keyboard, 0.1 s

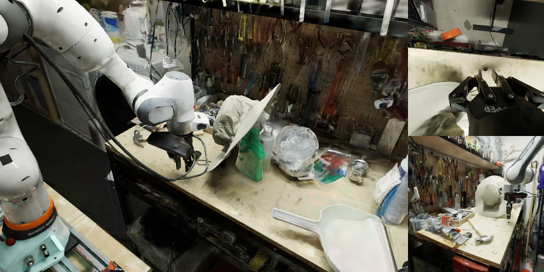R -71 651 733, 0 100 0, -85 0 52, 35. Camera 693, 0 58 82, 100 0 0

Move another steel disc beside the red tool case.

> x1
